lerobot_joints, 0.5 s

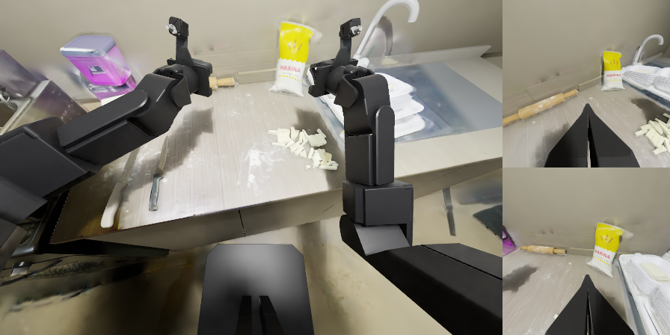R joints -25 8 5 -104 -19 9 50, 667 -143 220, 92 34 -21, 35 -94 0, 0. L joints 50 -41 -62 108 56 37 -22, 666 140 221, 91 -35 -21, -36 -93 0, 0. Torso joints 14. Base. Camera 218 25 461, 50 0 -87, 0 -100 0
{"right_j1.pos": -25.2, "right_j2.pos": 7.5, "right_j3.pos": 5.3, "right_j4.pos": -103.5, "right_j5.pos": -18.6, "right_j6.pos": 9.2, "right_j7.pos": 50.5, "right_grip.pos": 0, "left_j1.pos": 49.6, "left_j2.pos": -40.8, "left_j3.pos": -61.7, "left_j4.pos": 108.4, "left_j5.pos": 55.6, "left_j6.pos": 36.7, "left_j7.pos": -22.4, "left_grip.pos": 0, "t1.pos": 13.7, "forward.pos": 0.0, "left.pos": 0.0, "turn_left.pos": 0.0}

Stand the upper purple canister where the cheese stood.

{"right_j1.pos": -25.2, "right_j2.pos": 7.5, "right_j3.pos": 5.3, "right_j4.pos": -103.6, "right_j5.pos": -18.6, "right_j6.pos": 9.2, "right_j7.pos": 50.5, "right_grip.pos": 0, "left_j1.pos": 49.6, "left_j2.pos": -40.8, "left_j3.pos": -61.6, "left_j4.pos": 108.4, "left_j5.pos": 55.6, "left_j6.pos": 36.7, "left_j7.pos": -22.3, "left_grip.pos": 0, "t1.pos": 13.7, "forward.pos": -2.2, "left.pos": 23.9, "turn_left.pos": 2.6}
